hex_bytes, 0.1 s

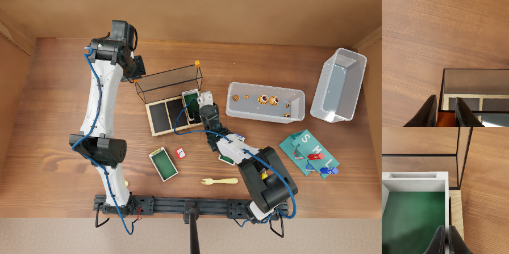R 48 807 275, -22 57 79, 97 0 26, 3. L -210 674 343, -8 96 25, 97 1 25, 16. Camera 862, 0 98 20, 100 0 0

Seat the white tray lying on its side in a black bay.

7E680080D7FE7F07FDFFF7FF804800800800800E28
